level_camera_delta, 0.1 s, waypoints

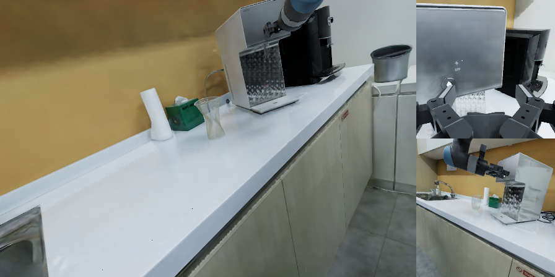R 284 -39 786, 12 17 98, 99 0 -13, 85. Camera 239, -9 33 94, 96 27 0

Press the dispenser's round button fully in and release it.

R496503510500499500501
